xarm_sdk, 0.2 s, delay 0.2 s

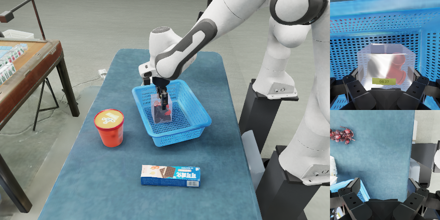R 330 -244 309, 1 1 -100, -100 -2 -1, 85. L 543 23 95, 0 0 -100, 29 -96 0, 78. Camera 474 871 765, 5 -76 -64, -100 -7 1
right.set_servo_cartesian([330.0, -244.0, 308.9, -179.6, 0.7, -89.1])
right.set_gripper_position(849)
left.set_servo_cartesian([543.4, 22.7, 94.7, -179.7, 0.2, 17.1])
left.set_gripper_position(782)

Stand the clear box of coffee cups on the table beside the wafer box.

left.set_servo_cartesian([542.5, 24.0, 112.9, -179.8, 0.2, 17.1])
left.set_gripper_position(663)
